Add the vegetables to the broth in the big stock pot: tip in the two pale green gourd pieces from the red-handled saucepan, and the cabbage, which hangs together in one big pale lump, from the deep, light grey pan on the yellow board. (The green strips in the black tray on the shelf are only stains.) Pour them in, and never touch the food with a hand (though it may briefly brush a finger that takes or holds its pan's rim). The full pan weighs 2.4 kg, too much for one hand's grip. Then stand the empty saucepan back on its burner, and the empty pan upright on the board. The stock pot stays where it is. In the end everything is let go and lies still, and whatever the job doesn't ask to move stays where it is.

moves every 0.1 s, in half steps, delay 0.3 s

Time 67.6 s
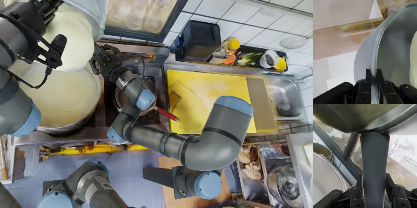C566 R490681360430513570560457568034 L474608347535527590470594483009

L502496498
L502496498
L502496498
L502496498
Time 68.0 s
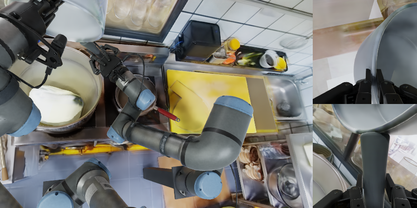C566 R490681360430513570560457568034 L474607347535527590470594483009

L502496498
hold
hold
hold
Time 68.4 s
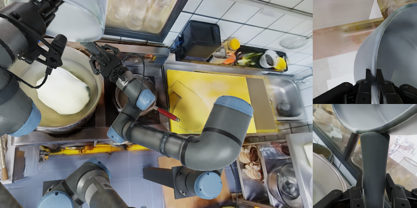C566 R490681360430513570560457568034 L474607347535527590470594483009

hold
hold
hold
hold
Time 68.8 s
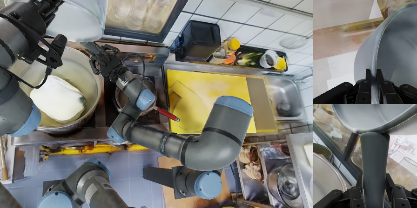C566 R490681360430513570560457568034 L474607347535527590470594483009

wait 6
R514502497498500500490 L510498501500498498491
R525504494496498498490 L518500502498498498491
R535506491494498496490 L524500502496498496491
R529504492494498496490 L518500502494498497492
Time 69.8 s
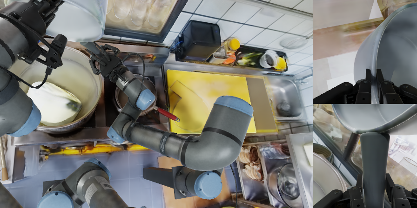C566 R490681360430513570560457568034 L474607347535527590470594483009

R529502492494500497490 L520500502496498496492
R529504490494498497490 L520500504
R535504491492498497490 L524502504498500496492
R535506491492498495490 L522502504496500496492
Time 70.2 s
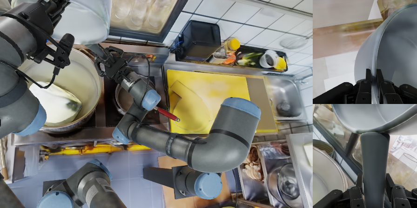C566 R495681358429517568558458570034 L478608347534529589473594480009

R535506491492500495490 L524502504497498494492
R535504491494500496490 L524500504
R533504489494498497490 L524500504498498496492
R523504494 L514502501
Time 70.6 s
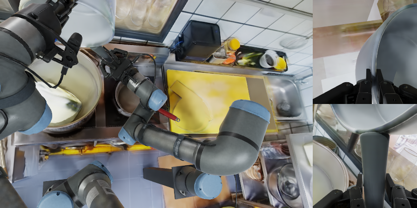C566 R500682357428521567556460573034 L481609348535530589475594478008

R525504492494498497490 L516502501498498496493
R527504492494500497490 L518502504
R535504491492500495490 L526502504500498496493
R533506491494500497490 L524504504500500496493
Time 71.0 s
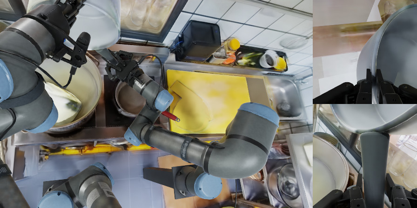C566 R505682355428524565554461575034 L485609349535530589478595477008

R535506491492498495490 L524504504501500494493
R535506489492498497490 L524504504501498494493
R535504489492498495490 L524502506
R527504492 L520502504500498496494
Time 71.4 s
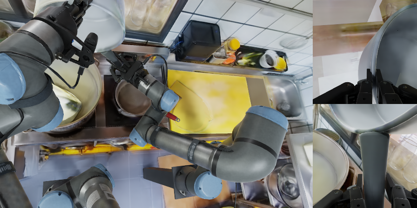C566 R510683353428528563553463576034 L489610349535529589481595476007

R527504492494500497490 L518502504
R527504492494498497490 L520502504501500494495
R535504489492498497490 L524504504
R535506489492498497490 L524504506501498494495
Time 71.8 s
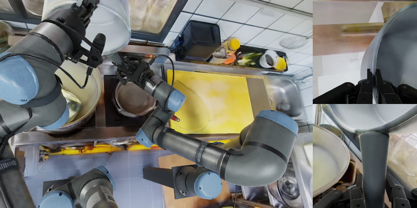C566 R515684351428532562551465578034 L493610350535528589484596476006

R533504489492500497490 L524504504500498496495
R533506489492500497490 L526504506503496494495
R533504491494498497490 L526504504
R529504492494498497490 L520504504502498496496
